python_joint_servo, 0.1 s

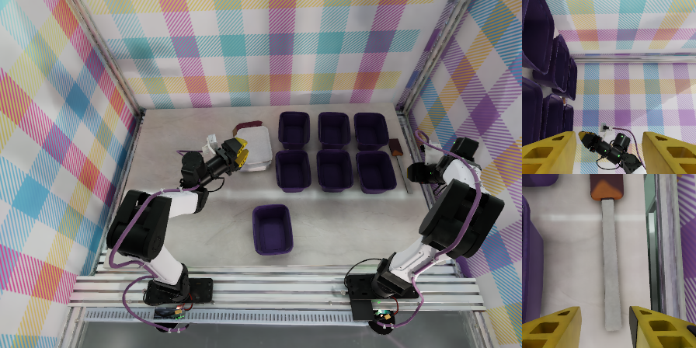R joints -35 94 61 -30 -19 -30, 346 -478 94, 53 2 -85, 0 -100 -3, 32. L joints -15 93 35 59 36 -90, 386 97 213, 63 -78 0, 0 0 100, 41. Camera -159 26 947, 52 2 -85, -1 -100 -4
right.servo_j([-0.604, 1.643, 1.063, -0.520, -0.337, -0.516])
right.gripper.move(0.032)
left.servo_j([-0.269, 1.622, 0.615, 1.026, 0.628, -1.579])
left.gripper.move(0.041)

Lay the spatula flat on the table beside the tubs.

right.servo_j([-0.658, 1.461, 1.032, -0.670, -0.368, -0.594])
right.gripper.move(0.033)
left.gripper.move(0.042)
